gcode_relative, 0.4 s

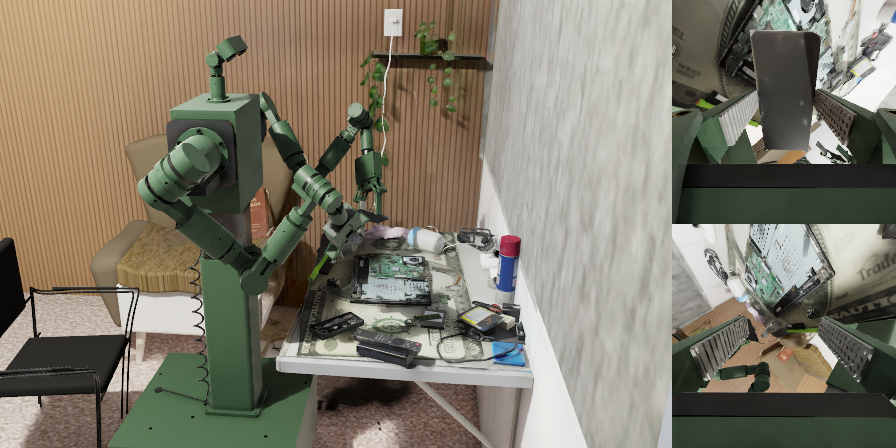R 387 -106 201, 7 78 -62, -62 -46 -64, 81. L 427 233 172, 10 -61 -79, 70 -52 49, 67. Camera 516 -1776 874, -10 93 -34, 99 10 0

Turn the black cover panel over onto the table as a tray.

T1 G91 G1 X-8.0 Y62.3 Z26.8 A21.3 B-3.3 C1.7 S83.2
T2 G91 G1 X-7.6 Y-32.3 Z22.8 A-8.9 B-2.8 C-3.9 S62.8
